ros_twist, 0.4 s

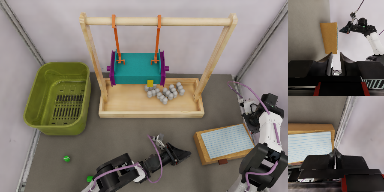R 364 -536 102, 19 -15 -97, 24 -95 20, 0. L 262 -216 64, 51 -86 -2, 0 -2 100, 28. Camera 4 -2 1050, 50 0 -86, 1 -100 1

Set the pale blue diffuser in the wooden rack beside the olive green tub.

right_twist: {linear: {x: -0.001, y: 0.000, z: 0.000}, angular: {x: 0.00, y: 0.01, z: 0.00}}
right_gripper: {position: 0.000}
left_twist: {linear: {x: 0.000, y: -0.001, z: 0.000}, angular: {x: -0.01, y: 0.00, z: 0.00}}
left_gripper: {position: 0.028}
